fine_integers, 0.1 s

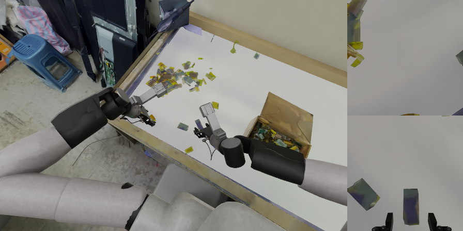R 358 145 32, 37 44 -82, 77 -64 0, 48. L 284 384 35, 28 -16 -95, -49 -87 0, 62. Camera 108 162 747, 31 17 -94, 49 -87 1
35762,14538,3183,-25191,-11773,-7876,4832,28377,38359,3548,29210,-7646,4834,6169

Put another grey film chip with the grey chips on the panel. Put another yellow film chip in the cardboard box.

36220,15235,2979,-25090,-11839,-7841,4688,28709,38044,3148,29131,-7630,4968,6278
